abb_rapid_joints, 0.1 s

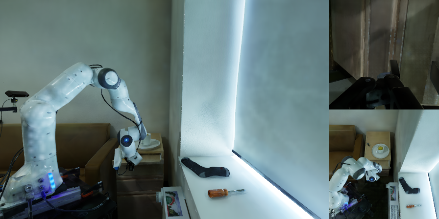R joints -10 46 6 -121 122 152 -82, 535 31 286, 47 42 -77, 55 54 63, 40. Camera -210 -839 844, 79 60 -13, 61 -79 -1
MoveAbsJ [-9.6,46.0,5.9,-121.5,122.4,152.4,-81.7], vmax, fine, tool0;
g_MoveTo 40.3;

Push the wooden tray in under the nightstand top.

MoveAbsJ [-7.5,50.9,8.0,-113.6,126.1,150.9,-79.9], vmax, fine, tool0;
